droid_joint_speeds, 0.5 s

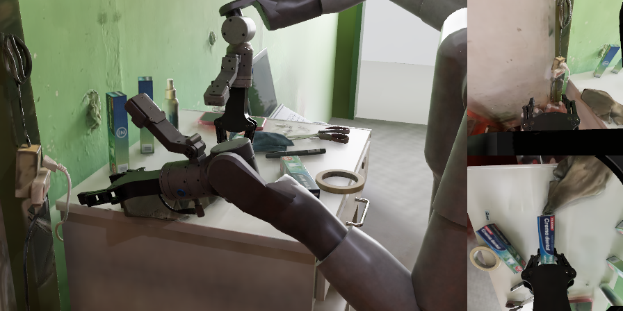R joints 110 35 -126 -77 44 26 63, 485 -179 72, -1 18 -98, 100 2 -1, 29. L joints -11 10 0 -116 -11 54 -5, 570 226 146, 94 -13 -30, -14 -99 0, 72. Camera 76 1012 572, 30 -88 -38, -94 -33 0

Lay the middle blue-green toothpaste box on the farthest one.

[-0.02, 0.00, -0.01, 0.00, 0.01, 0.00, -0.04, 0.73, 0.00, 0.00, 0.00, 0.00, 0.00, 0.00, 0.00, 0.00]
